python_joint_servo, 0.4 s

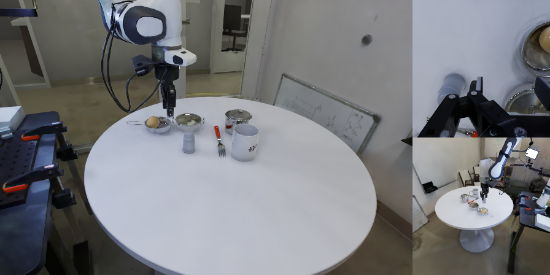R joints 6 28 3 -128 -5 155 20, 525 97 110, -3 0 -100, 10 100 0, 66. Camera 328 -597 455, 38 76 -53, 91 -42 4
arm.servo_j([0.109, 0.494, 0.060, -2.235, -0.095, 2.705, 0.347])
arm.gripper.move(0.066)

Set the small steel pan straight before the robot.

arm.servo_j([0.251, 0.441, 0.044, -2.328, -0.087, 2.765, 0.619])
